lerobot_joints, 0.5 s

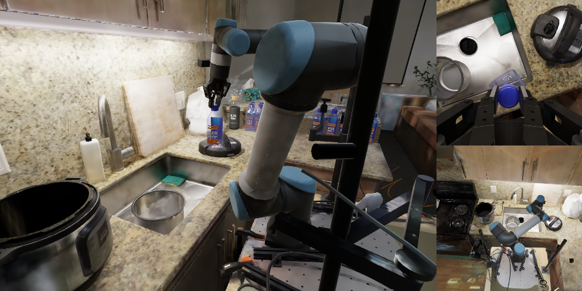R joints -234 -112 106 -95 -84 -29, 350 -207 466, 19 -8 -98, -41 -91 0, 27. Camera -6 681 661, 33 -87 -37, -93 -36 0
{"j1.pos": -233.7, "j2.pos": -111.7, "j3.pos": 106.0, "j4.pos": -94.5, "j5.pos": -84.0, "j6.pos": -29.1, "grip.pos": 32}

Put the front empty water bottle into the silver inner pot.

{"j1.pos": -204.6, "j2.pos": -108.5, "j3.pos": 108.7, "j4.pos": -101.3, "j5.pos": -86.0, "j6.pos": -18.5, "grip.pos": 0}
